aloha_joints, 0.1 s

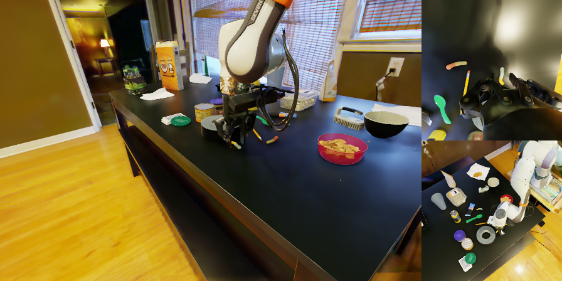R joints 6 42 3 -112 -6 154 28, 593 93 15, -1 -1 -100, 26 97 -1, 48. Camera 170 513 330, 71 -53 -45, -62 -78 -7
[0.100, 0.731, 0.046, -1.952, -0.100, 2.686, 0.490, 0.55]

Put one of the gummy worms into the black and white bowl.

[0.096, 0.736, 0.047, -1.952, -0.099, 2.698, 0.486, 0.45]
